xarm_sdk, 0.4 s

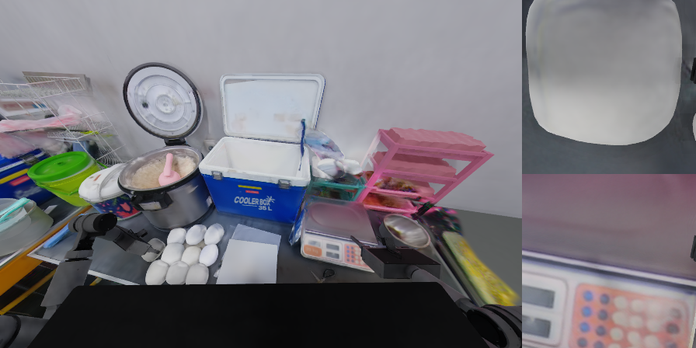R 407 -410 193, 80 -2 -59, -3 -100 0, 92. L 449 517 43, 19 -9 -98, -44 -90 0, 92. Base. Camera 139 -2 746, 77 -1 -64, -1 -100 0
right.set_servo_cartesian([406.5, -409.5, 193.4, 179.8, -53.6, -1.3])
right.set_gripper_position(850)
left.set_servo_cartesian([448.5, 516.8, 43.3, -179.9, -12.5, -26.2])
left.set_gripper_position(847)
base.move(0.0, 0.0, 0.0)

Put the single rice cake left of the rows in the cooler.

right.set_servo_cartesian([406.7, -409.5, 193.7, 179.7, -53.7, -1.2])
left.set_servo_cartesian([447.6, 516.6, 25.8, -180.1, -12.3, -26.2])
left.set_gripper_position(787)
